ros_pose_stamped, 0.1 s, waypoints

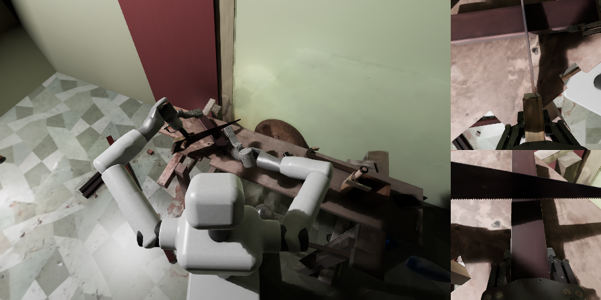R 549 14 39, 65 47 -59, 58 -81 0, 49. L 540 197 121, 16 -24 -96, -84 -54 0, 24. Camera -162 -29 1145, 52 3 -85, 4 -100 -1
right_pose: {position: {x: 0.5492, y: 0.0140, z: 0.0394}, orientation: {x: -0.849, y: -0.274, z: -0.430, w: 0.138}}
right_gripper: {position: 0.0486}
left_pose: {position: {x: 0.5399, y: 0.1972, z: 0.1211}, orientation: {x: 0.869, y: -0.473, z: 0.129, w: 0.069}}
left_gripper: {position: 0.0243}

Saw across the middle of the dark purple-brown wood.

right_pose: {position: {x: 0.5492, y: 0.0149, z: 0.0396}, orientation: {x: -0.850, y: -0.273, z: -0.429, w: 0.137}}
right_gripper: {position: 0.0050}
left_pose: {position: {x: 0.5696, y: 0.1559, z: 0.1128}, orientation: {x: 0.870, y: -0.465, z: 0.142, w: 0.078}}
left_gripper: {position: 0.0000}
